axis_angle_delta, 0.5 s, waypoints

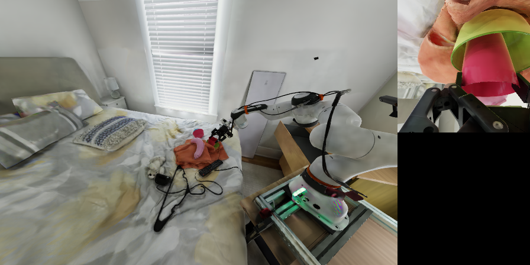R 622 186 70, -10 84 -54, -99 -15 -5, 72. Camera -56 649 693, 75 -36 -56, -41 -91 3

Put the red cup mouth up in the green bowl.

position: 0.0 -0.3 -0.4; rotation: -0.96 -0.25 -0.14 1.3; gripper: 3.8
